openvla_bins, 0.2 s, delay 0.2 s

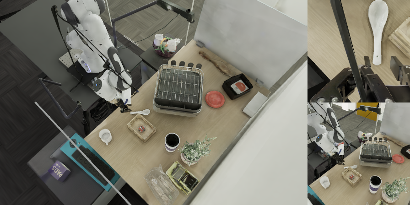R -162 34 1547, 43 37 82, 5 90 -43, 38. Camera 1687, 1 -45 -90

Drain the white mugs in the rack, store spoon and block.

128 128 128 128 128 128 110
